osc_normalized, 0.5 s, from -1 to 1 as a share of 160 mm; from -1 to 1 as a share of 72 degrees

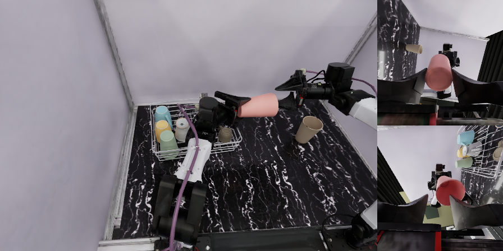R 403 -54 358, 28 95 -16, -13 -13 -98, 62. L 389 64 322, 67 -73 -11, 16 0 99, 68. Camera -115 290 836, 64 -3 -77, -5 -100 0

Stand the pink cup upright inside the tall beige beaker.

[-0.018, 0.074, -0.001, 0.000, 0.000, 0.000, -0.44, 0.000, 0.000, 0.000, 0.002, -0.002, 0.000, 0.38]
